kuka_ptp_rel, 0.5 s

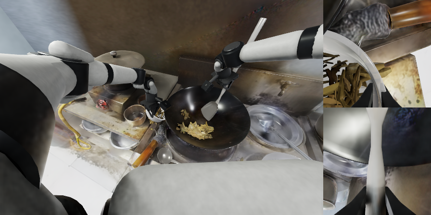R joints -84 40 -90 -85 -19 24 -78, 542 -270 299, 7 -48 -87, 95 31 -9, 15. L joints -72 21 -89 -60 4 -13 -75, 482 107 174, -32 3 -95, -70 66 26, 7. Torso joints 689. Base. Camera 65 55 678, 68 0 -73, -3 -100 -3

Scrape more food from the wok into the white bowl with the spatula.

R: PTP_REL {A1 3.84, A2 0.23, A3 -1.65, A4 4.30, A5 -3.93, A6 -2.92, A7 3.75}
R: GRIP(0.0)
L: PTP_REL {A1 0.03, A2 -0.04, A3 0.02, A4 0.09, A5 -0.05, A6 -0.05, A7 -0.04}
L: GRIP(0.0)
